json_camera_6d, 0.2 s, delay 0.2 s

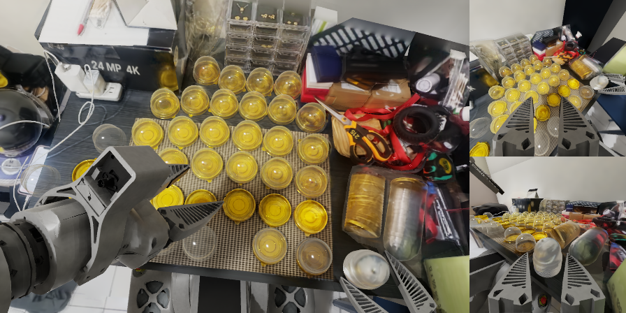R 248 215 555, -43 -62 66, 89 -42 19, 89. L -55 49 446, 45 -11 88, 69 68 -26, 67. Camera 611, 2 -38 -93
{"right": {"position": [0.248, 0.215, 0.555], "rotation": [-0.159, -0.664, -0.731, 0.889, -0.417, 0.186], "gripper": 0.089}, "left": {"position": [-0.055, 0.049, 0.446], "rotation": [0.569, -0.726, -0.386, 0.686, 0.678, -0.265], "gripper": 0.067}}

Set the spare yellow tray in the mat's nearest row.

{"right": {"position": [0.245, 0.214, 0.556], "rotation": [-0.151, -0.665, -0.732, 0.890, -0.413, 0.192], "gripper": 0.092}, "left": {"position": [-0.055, 0.049, 0.446], "rotation": [0.570, -0.726, -0.385, 0.685, 0.678, -0.266], "gripper": 0.068}}
